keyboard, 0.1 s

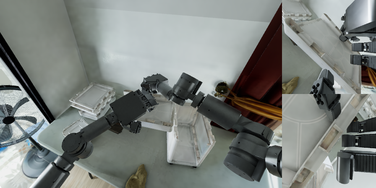R 54 519 582, -7 99 -9, -23 -11 -97, 21, tips -62 -73 131, -64 -104 128, -33 -103 110, -6 -90 64. L 8 459 390, 16 94 31, 50 -35 79, 59, tips -58 78 133, -67 141 127, -46 170 130, -11 105 32. Base. Head 0 41. Camera 931, 0 65 76, 100 0 0

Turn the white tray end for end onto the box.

R> x21 L> a1 r4 s4 e1 l1 z3
